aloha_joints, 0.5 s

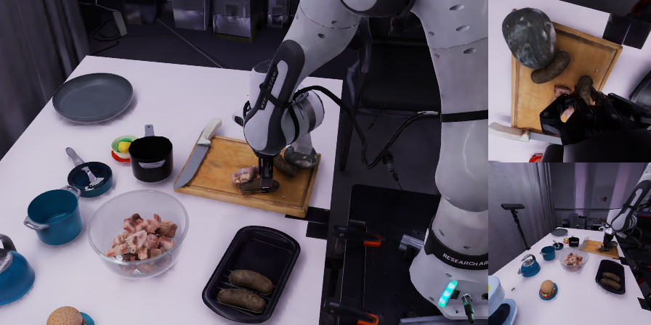R joints -30 28 -1 -139 6 168 -49, 403 -256 40, 1 0 -100, -21 98 0, 32. Camera 260 712 970, 15 -74 -66, -98 -20 0
[-0.527, 0.493, -0.021, -2.418, 0.100, 2.927, -0.849, 0.37]

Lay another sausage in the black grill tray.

[-0.497, 0.181, -0.064, -2.543, 0.047, 2.731, -0.805, 0.00]
